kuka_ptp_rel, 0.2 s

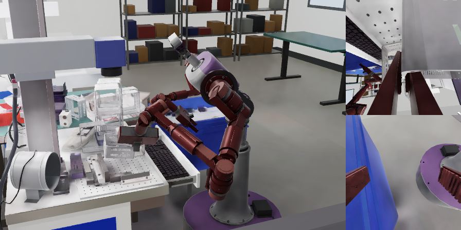R joints 151 -32 -121 -116 93 127 -124, 158 -411 -83, -73 2 -69, 7 100 -4, 92. L joints -1 31 -52 -118 -98 70 -140, 538 289 122, 18 -69 -70, 98 12 14, 3. Base. Camera 502 1870 841, -8 -94 -34, -100 9 0

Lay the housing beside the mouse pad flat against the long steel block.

L: PTP_REL {A1 4.21, A2 -1.08, A3 2.57, A4 -2.23, A5 3.74, A6 -4.51, A7 -9.19}
L: GRIP(0.0)
